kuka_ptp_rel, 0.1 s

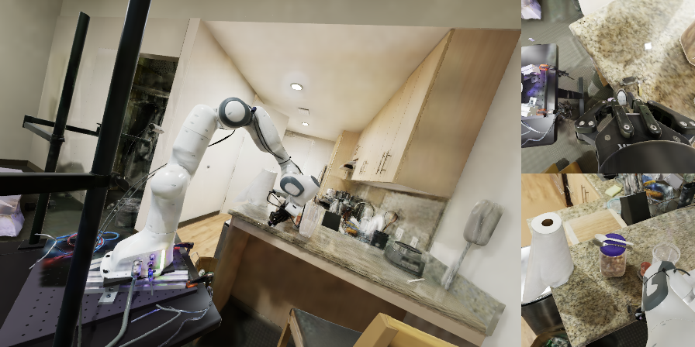R joints -26 9 3 -121 32 117 55, 520 -102 26, 5 50 -87, 99 -12 0, 25. Camera -208 -668 344, 68 73 -8, 71 -63 30

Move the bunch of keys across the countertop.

PTP_REL {A1 0.00, A2 0.20, A3 0.02, A4 -0.08, A5 0.18, A6 0.26, A7 -0.10}
GRIP(0.0)
